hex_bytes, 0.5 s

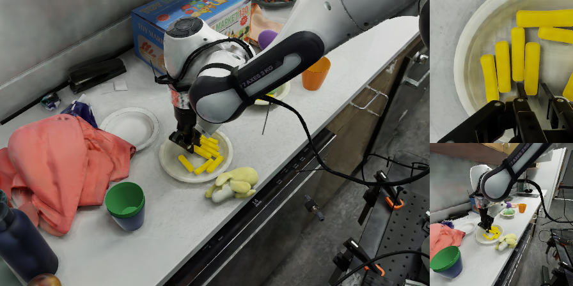R -64 786 655, 0 100 0, -59 0 -80, 20. Camera 802, -1 77 64, 100 1 0

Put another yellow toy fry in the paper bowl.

8008008008067F77FFFF5
